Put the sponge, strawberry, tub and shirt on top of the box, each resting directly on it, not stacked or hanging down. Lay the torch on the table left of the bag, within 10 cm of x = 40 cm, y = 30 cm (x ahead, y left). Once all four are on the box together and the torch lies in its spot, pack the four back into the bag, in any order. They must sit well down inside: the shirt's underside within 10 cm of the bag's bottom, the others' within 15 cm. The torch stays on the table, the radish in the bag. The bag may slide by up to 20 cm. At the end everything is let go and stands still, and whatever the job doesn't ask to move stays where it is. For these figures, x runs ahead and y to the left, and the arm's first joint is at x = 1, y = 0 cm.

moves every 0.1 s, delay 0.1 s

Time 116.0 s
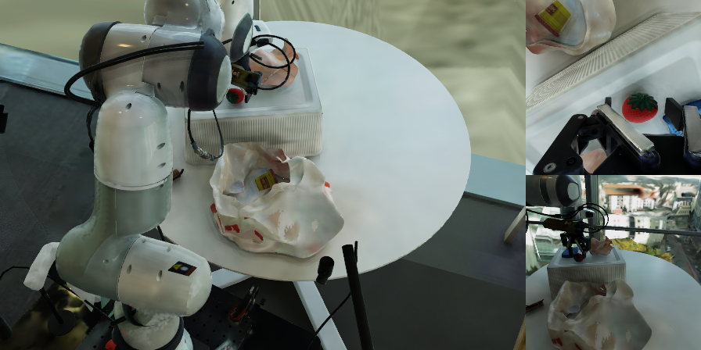C551 R487757520499600509409495542065e464639410

R500506508
R500506508501501500460
R500506508501501500460
R500506507501500500460
R500504506501500500460
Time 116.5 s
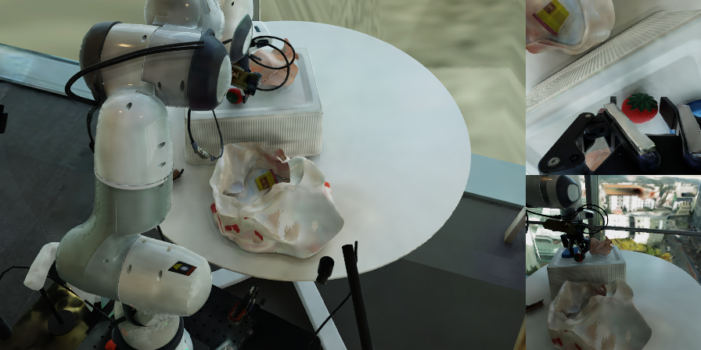C551 R487758521499600510409495542049e464639410

R501502505500500501460
R501502503500500501460
R501502503500500501460
R500502502500500501460
R500502501
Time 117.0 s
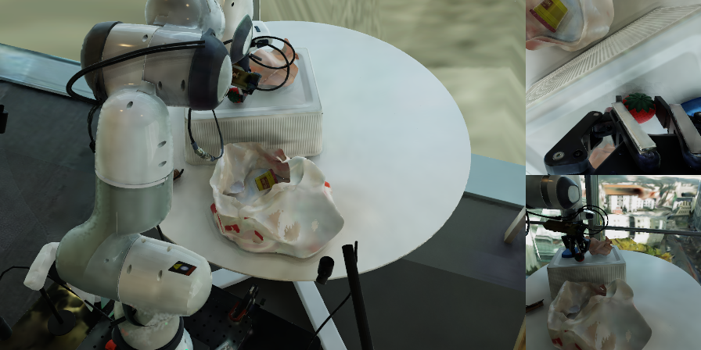C551 R487758522500599511409495542040e464639411

R499502500
R499502499
R499502498
R499502498
R499502498
R499502498
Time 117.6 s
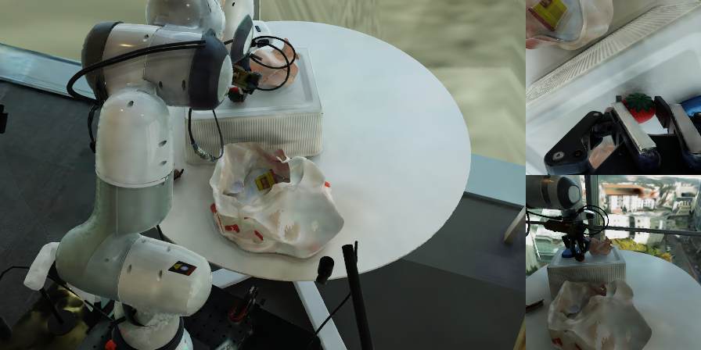C551 R487758522499599511410495542040e464639411

R499502498
R499502498
R499502498
R499502498
R499502498
R500479494
R501456489
R505454474498504500490
R509456460498509500490
R511465449497513500490
R510478440497515501490
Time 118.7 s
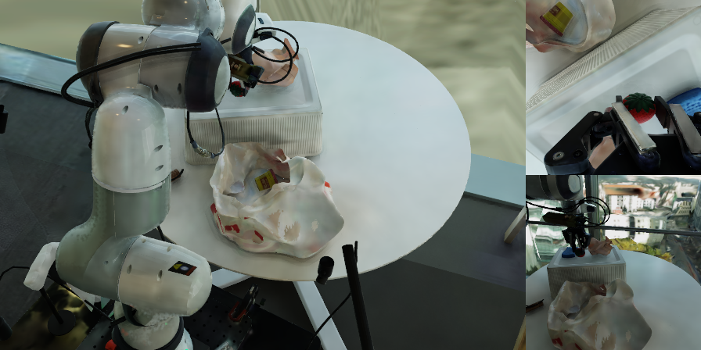C551 R489750519499600509412495546040e463637407

R509486435497516501490
R508490433497516500490
R505489446498513500490
R504489447499513500490
R505489446499513499490
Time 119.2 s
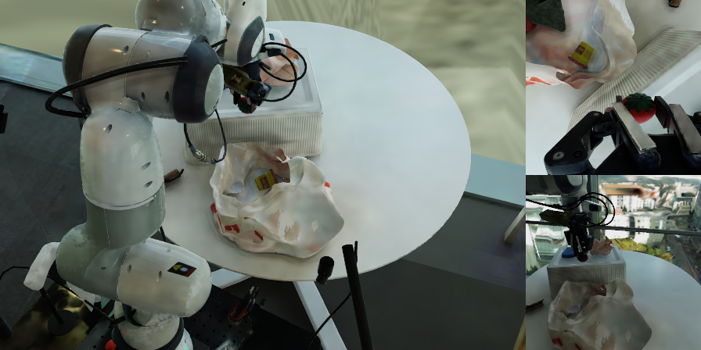C551 R494749502499600505421496562040e462631397

R507490442499515499490
R506490451499512499490
R507494451499513499490
R507499450499515499490
R508503448499517498490
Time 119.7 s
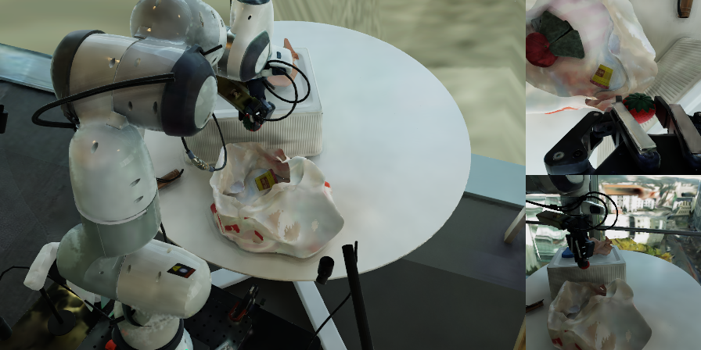C551 R497750488498600501432498573040e461628389

R508512451500514498490
R507520455500510498490
R506526460500508497490
R503532469501505497490
R502537478501503497490
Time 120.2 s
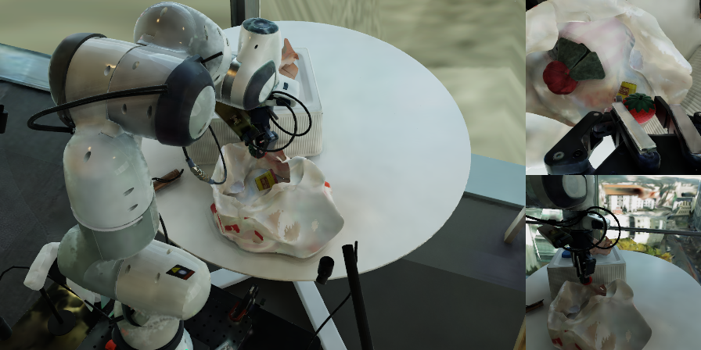C551 R500759474497600499444500583040e461627386

R501541485501501497490
R502532490
R502533493
R502535496
R502537496
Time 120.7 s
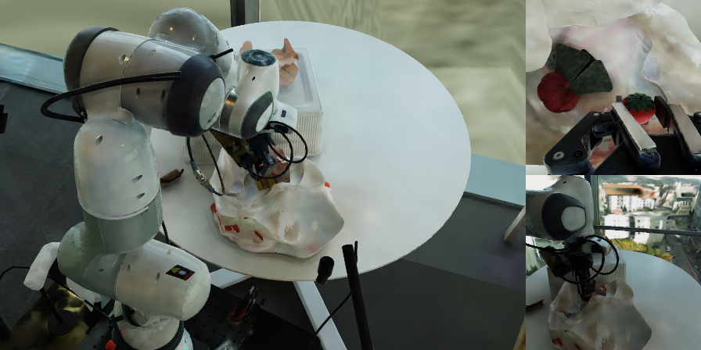C551 R500774470499600499445500584040e464630392

R501531496
R501528497
R501522498
R501518500
R500514501
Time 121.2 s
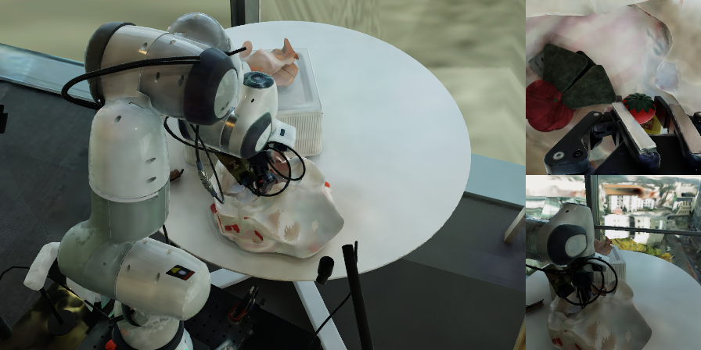C551 R500787469500600498445501584040e467634402

R500511502
R500507503
R500505504
R500504504
R500503504
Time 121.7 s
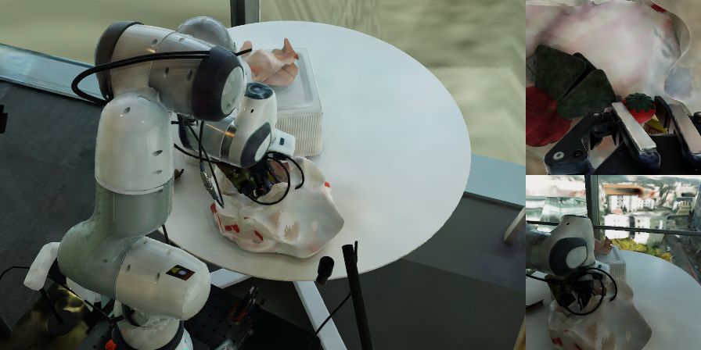C551 R500794468500600498445502584040e469637406

R500503504
R499501504
R499499504
R499499503
R499499503
R499499503
R499499503502500501516
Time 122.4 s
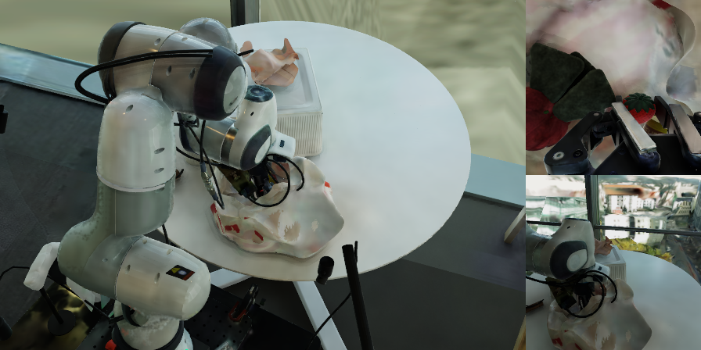C551 R501795469500600498446502584040e470638408

R498499502501500501516
R498499501501499501516
R499499501501499500511
R500497501
R500496500
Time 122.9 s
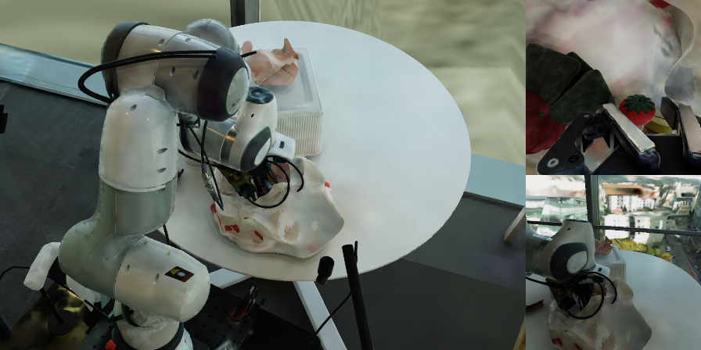C551 R500796469500600500446500584056e471639408

R500496499
R500496499
R500496499
R500496499
R500497499
R500497499
R499498498
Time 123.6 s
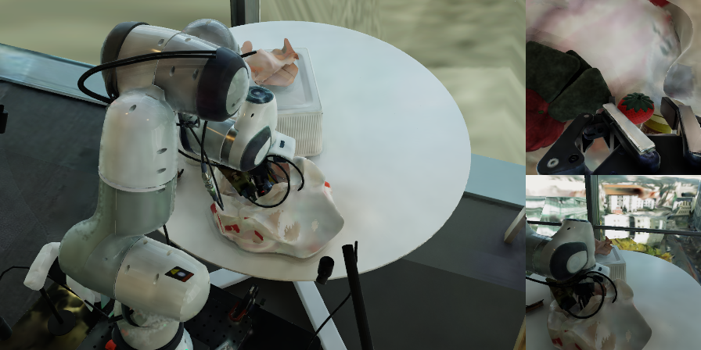C551 R500795470500600500445500584056e471639408

R499499498
R499499497
R499500497
R499500497
R499500497
R499500497
hold
